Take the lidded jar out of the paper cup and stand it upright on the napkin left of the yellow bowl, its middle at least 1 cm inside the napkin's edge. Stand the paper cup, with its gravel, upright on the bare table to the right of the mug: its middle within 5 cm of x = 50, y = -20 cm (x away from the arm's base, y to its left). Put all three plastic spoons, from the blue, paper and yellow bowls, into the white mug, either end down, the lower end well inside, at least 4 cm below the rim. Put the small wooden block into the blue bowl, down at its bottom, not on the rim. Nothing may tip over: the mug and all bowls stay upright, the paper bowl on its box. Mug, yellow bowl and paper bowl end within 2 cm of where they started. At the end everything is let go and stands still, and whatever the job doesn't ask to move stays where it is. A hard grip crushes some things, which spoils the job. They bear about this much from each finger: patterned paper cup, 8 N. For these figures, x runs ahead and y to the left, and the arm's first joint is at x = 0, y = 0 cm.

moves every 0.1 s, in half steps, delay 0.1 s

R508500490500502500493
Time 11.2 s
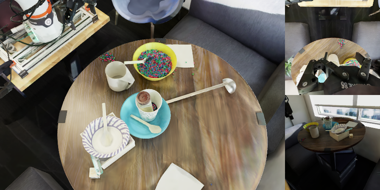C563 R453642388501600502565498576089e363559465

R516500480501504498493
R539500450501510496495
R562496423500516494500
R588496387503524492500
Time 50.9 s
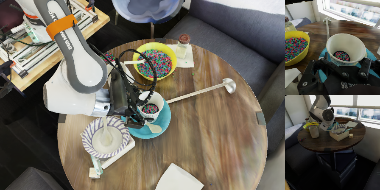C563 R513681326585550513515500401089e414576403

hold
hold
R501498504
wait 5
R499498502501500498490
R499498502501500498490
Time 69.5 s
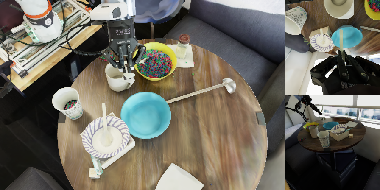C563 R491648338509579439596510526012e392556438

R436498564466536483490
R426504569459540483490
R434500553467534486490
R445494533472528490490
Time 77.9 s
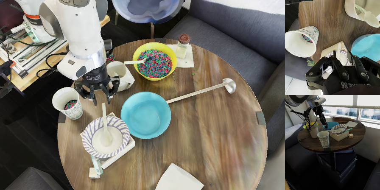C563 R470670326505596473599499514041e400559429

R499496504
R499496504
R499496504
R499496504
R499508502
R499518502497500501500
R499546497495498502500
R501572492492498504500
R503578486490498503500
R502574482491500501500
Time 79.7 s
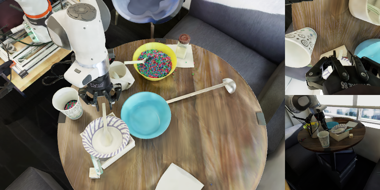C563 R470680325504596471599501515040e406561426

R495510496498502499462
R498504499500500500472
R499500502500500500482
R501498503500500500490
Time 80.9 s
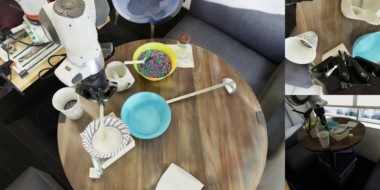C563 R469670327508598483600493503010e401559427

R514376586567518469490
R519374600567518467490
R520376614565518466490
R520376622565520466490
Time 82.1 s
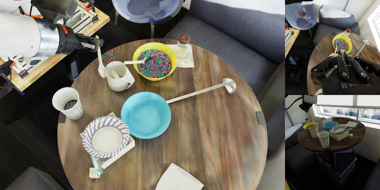C563 R471633362558561555578478442010e387556431

R511450551551520470490
R511454540539514476490
R511460529524508481490
R513460522516504485490
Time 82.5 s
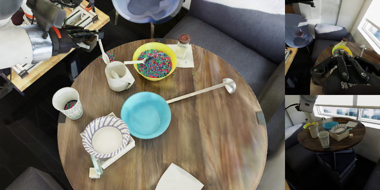C563 R471631367568544559571484431010e386556431

R511460517509502486490
R509458516509500488490
R508460513507500488490
R508460513507500488490
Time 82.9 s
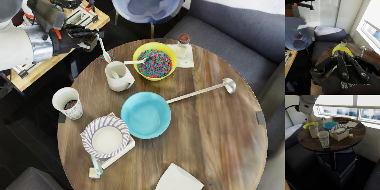C563 R472630368569542560570485430010e386556431

R507468511505500491490
R504478508502500494490
R502490505
R503498503
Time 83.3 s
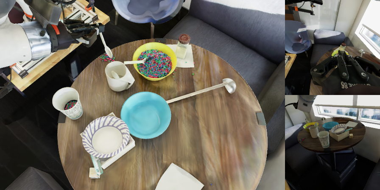C563 R473626369570538560569483430010e385556432

R503502503
R504504501
R503504499
R501502498
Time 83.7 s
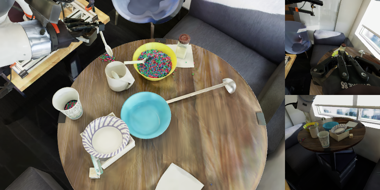C563 R473626370570537561569483430011e385556432

R501502496
R501502496
R501502496
R501502496
R501502496
R504514495
R507528492
R512554490
R516580486
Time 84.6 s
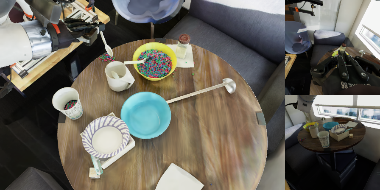C563 R473627370570537561569484430011e386556431

R518600485
R521610484
R521612484
R519612483
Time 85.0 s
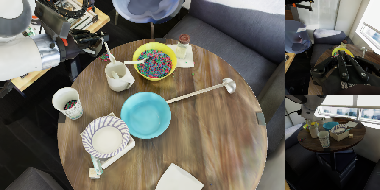C563 R475640368570537561569485429011e392558426

R519610483
R519608483
R517592487
R515576488494498498490
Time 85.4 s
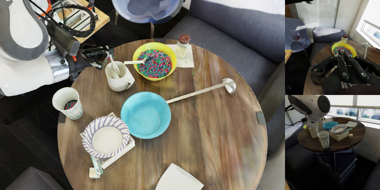C563 R477653367570537560569485429011e398561421

R510550489494498498490
R508528490495498496490
R506514489495498496516
R504508489495498496516
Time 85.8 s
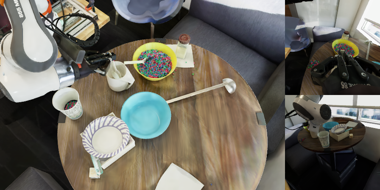C563 R478660367570537561569486429011e403563418

R504508489494498498516
R503508491494498498507
R503508491
R501508492
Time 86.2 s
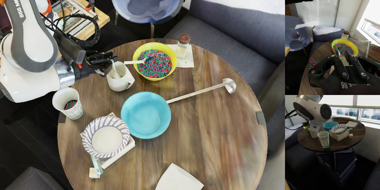C563 R479660367570538560569484430027e403563418

R500506494
R499504497
hold
hold
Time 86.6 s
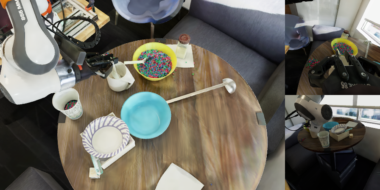C563 R479661366570538560569483430027e403564417

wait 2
R493488495
R487480489
R475466480497500501511
R466452477497500503511
R469458487489504513508
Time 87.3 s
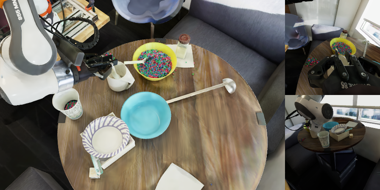C563 R478659362571539558568481429038e402563418

R475466499481506523500
R489480513468510535500
R502490529459514543500
R515498548455518548500
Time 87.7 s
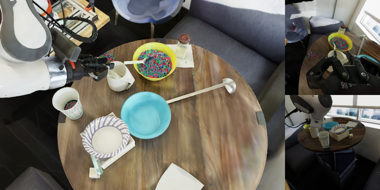C563 R476657358567556548568480429038e396560424

R521504559453520547500
R525510566451520546500
R527518567449520545500
R529526566449520545500
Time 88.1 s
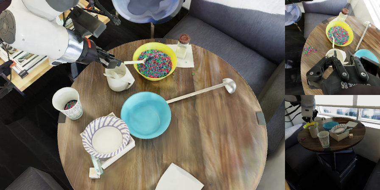C563 R483659363553581524567478429038e387556436

R531530562449520545500
R527530554449520545500
R523530547449522545500
R512524532450522544500
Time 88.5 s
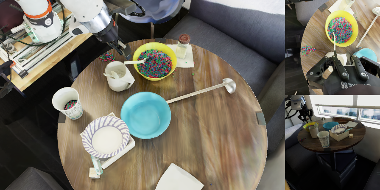C563 R490663371532595496566475430038e386555444

R502518518451522542500
R494514504461518532500
R489512494470516525500
R483508488483512517500
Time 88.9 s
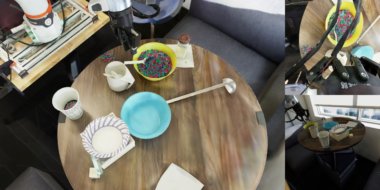C563 R492664375515595473566470431038e389555447

R482504485491508512500
R484502486497506509500
R485502488497504508500
R486502491499504508500
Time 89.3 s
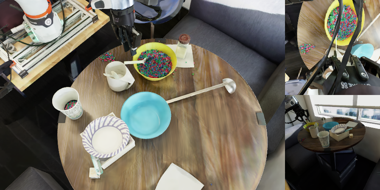C563 R492664374513595470565469430038e390555447

R488504493499504508500
R491504495500502506500
R495502496
R496502499
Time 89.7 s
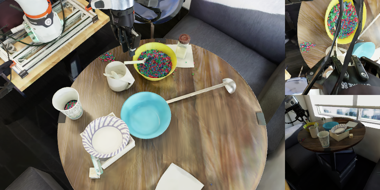C563 R490665373509595469565471430038e390555447

hold
hold
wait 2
R501510498497500497500
R501522498
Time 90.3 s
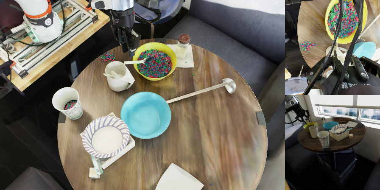C563 R490665373509595469565471430038e391555446

R501552496494498494500
R506580494491494490500
R506584496493494491500
R507576498498496493500
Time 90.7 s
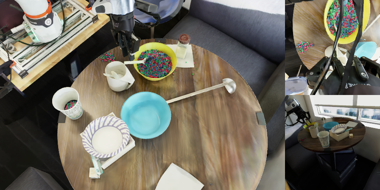C563 R490672371510593465565468432038e393555444

R508548503501498492500
R509524503501498492500
R509510503500498494500
R509504505500498494500
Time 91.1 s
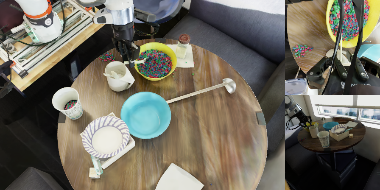C563 R490679371510593466565468431038e396556440

R509502505500498494463
R509502505500498494463
R509502505500498494467
R509502505500498494476
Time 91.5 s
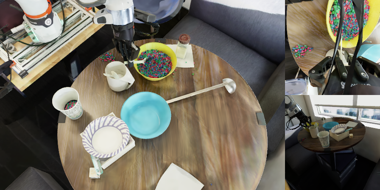C563 R490679371510593466565468431014e397556440

R509502505500498494486
R504504506
R501496504497498501500
R497488503495498507500
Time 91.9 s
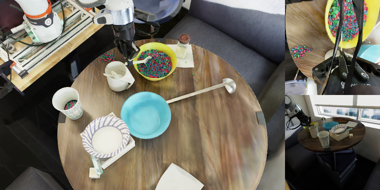C563 R491678370512593465565466432003e397556440

R493466502490500516500
R487444500484500526498
R484410490478500537498
R485380482472500543498
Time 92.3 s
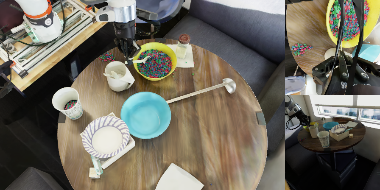C563 R490675370504592460569469435003e396556442

R484348473467498550498
R483328470466498553498
R472320471464496559498
R463318472465494562498
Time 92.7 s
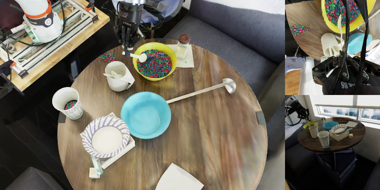C563 R488653366483581444576475440003e396556445

R455340477464494564498
R449360482465494566498
R452398487468494565498
R455428490471496562498
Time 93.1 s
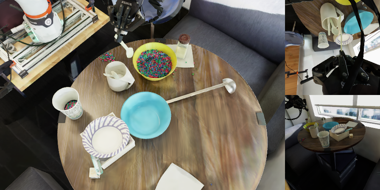C563 R482631362464560428584486447003e397556446

R466458494479496552498
R474474497485498541498
R483482500492500527498
R486484503498502518498
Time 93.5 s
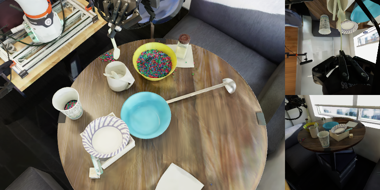C563 R478628360456544422586496450003e400556445

R487482506502502513498
R488480509502502511498
R490480509502502511498
R490480509502502511498
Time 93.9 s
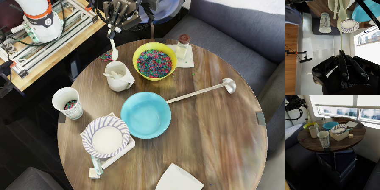C563 R478628360455543422586498450003e401557444

R493484508501502509498
R496490505
R497498501
hold
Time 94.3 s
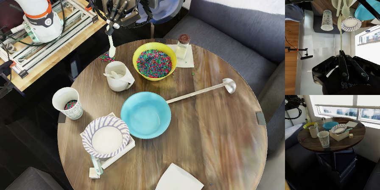C563 R477625361453541422586501449003e401557445

R499504497
R501504498
hold
hold
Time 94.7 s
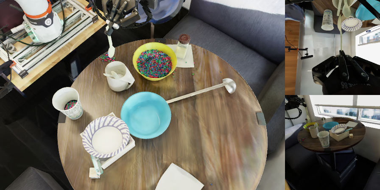C563 R477626361453541422586502449003e401557444

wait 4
R496510499
R494522498497500501498
R492546497
R491568497
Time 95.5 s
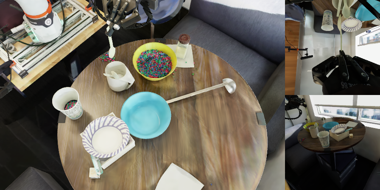C563 R477627361452541422586503449003e402557443

R490586498
R492594497494498498498
R495596496492496497498
R498596495493494495498
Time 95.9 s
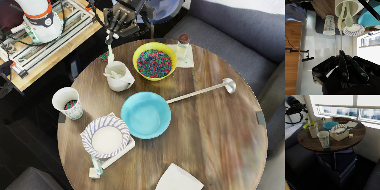C563 R475639361450540423585505447003e406558440

R498596495495494496498
R498596495496494494498
R498594495496496494498
R499594496496496494498
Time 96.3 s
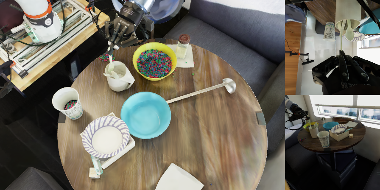C563 R474651361450539423585505447003e410560437

R499580496498496495498
R502566494498494493498
R502542494498494493498
R504522495498494493498
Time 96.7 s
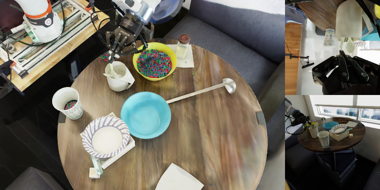C563 R474663361450539423585505447003e415563433

R503510497498494493524
R503508499496494492524
R503508497496494492522
R501508496498494493512
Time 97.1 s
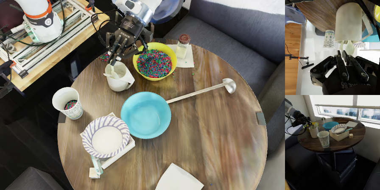C563 R474663361450539422585504448024e416563432

R499506497498496495500
R496502499
R496498501
R496494501
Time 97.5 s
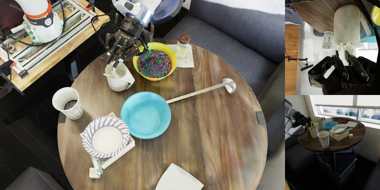C563 R475665360452539421586502449026e416563432

R497494501
R498494499
hold
hold
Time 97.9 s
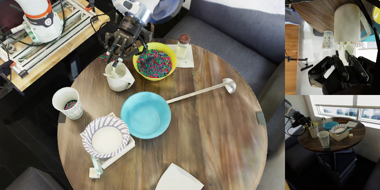C563 R474664361453539421586501449026e415563433

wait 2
R505492508
R509482516
R515462524503502499528
R518444532505502498528
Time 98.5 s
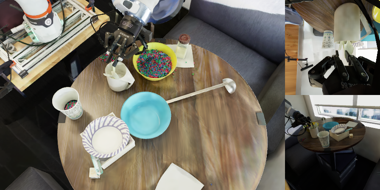C563 R475663361454539420586500450029e414562434

R507430515512508490525
R493424495518512485515
R479426465526514475506
R471432440532516469500
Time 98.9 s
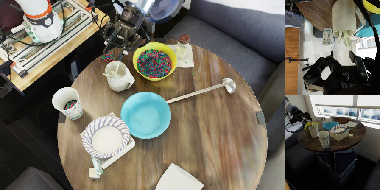C563 R476653361454546424585496447054e408559438

R460452405538520461500
R458468382542522454500
R457490361546524449500
R460504347547524447500
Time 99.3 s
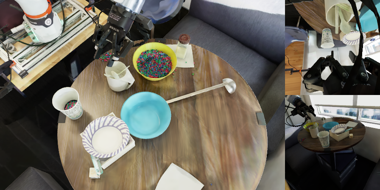C563 R469647345460569439577488437054e398557440

R466518341547524447500
R473528335547524447500
R480540331548522445500
R487548325548522445500
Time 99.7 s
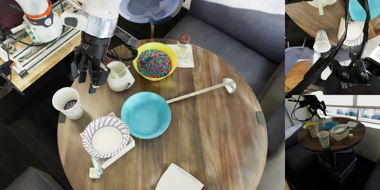C563 R460647322478589461563482424054e396558432

R492558323548522445500
R497564320548522445500
R506574326548520445500
R511582329550520444500
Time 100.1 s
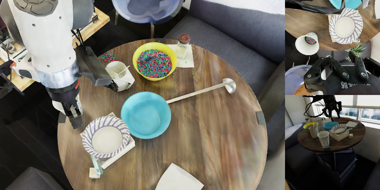C563 R453653297502598481547483413054e399565415

R519598349552518444500
R527610361553518443500
R540618395546514449500
R551620423540510453500
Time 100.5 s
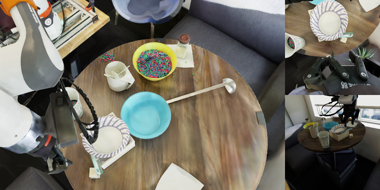C563 R450666277526596500532492406054e400580393

R554598458530506464500
R554572481524502470500
R546538496518498481500
R537512505514496486500
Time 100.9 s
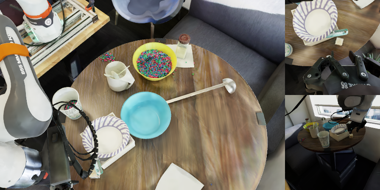C563 R454680271538592508527497404054e399593381

R529500508510496489500
R524498511510496489500
R521502514512496490500
R520506516512496490500
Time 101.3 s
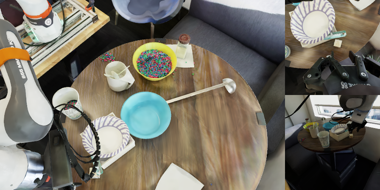C563 R456679271540591509527498404054e400596379

R516508510509498493500
R509506503506498496500
R506504502
hold
